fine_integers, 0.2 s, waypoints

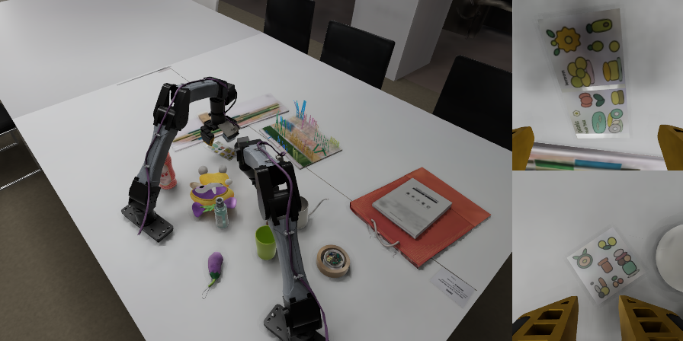R 339 35 66, 45 -22 -87, -45 -89 -1, 26. L 446 382 60, -2 0 -100, -99 14 2, 91. Camera -357 -445 956, 57 45 -69, 62 -78 0
33922,3502,6638,28518,-6766,7686,2646,44590,38211,5974,20451,-23642,-147,9052

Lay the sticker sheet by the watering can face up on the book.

34363,3181,5672,28492,-6753,7631,2542,44597,38171,5975,20442,-23632,-114,9050
